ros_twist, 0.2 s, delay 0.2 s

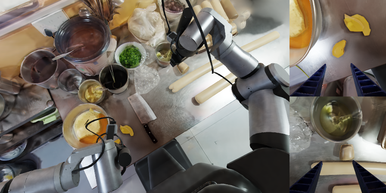R 437 -372 126, 17 -7 -98, 10 -99 9, 72. L 228 128 92, 11 9 -99, -50 -86 -13, 57. Camera 230 -40 772, 20 -12 -97, -51 -86 0

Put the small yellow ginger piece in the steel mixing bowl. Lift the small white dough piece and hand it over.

right_twist: {linear: {x: -0.006, y: -0.028, z: -0.034}, angular: {x: 0.01, y: -0.01, z: 0.00}}
right_gripper: {position: 0.072}
left_twist: {linear: {x: -0.004, y: 0.003, z: -0.004}, angular: {x: 0.00, y: 0.00, z: 0.00}}
left_gripper: {position: 0.058}
